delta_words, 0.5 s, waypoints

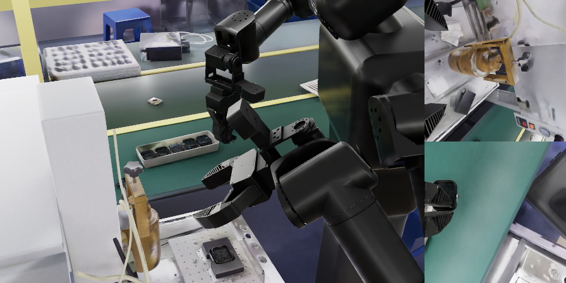R 30 700 1190, 1 100 -1, -69 0 -72, 6. L -31 534 677, -81 58 12, 14 -1 99, 94. Camera 765, 0 51 86, 100 0 0

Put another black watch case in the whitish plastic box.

R left 78 up 1 away 8 ccw 39 tipleft 1 close 6
